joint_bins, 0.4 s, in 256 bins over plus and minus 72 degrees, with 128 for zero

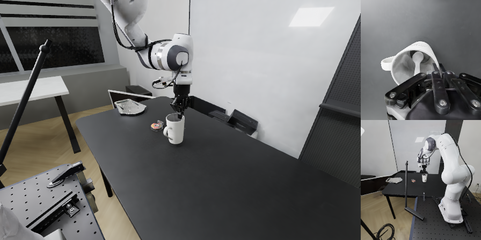R joints 30 43 -13 -94 12 133 92, 635 224 144, -5 0 -100, 98 17 -5, 6. Camera 150 -319 518, 58 66 -48, 75 -66 0

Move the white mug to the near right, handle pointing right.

128 128 128 128 128 128 128 0
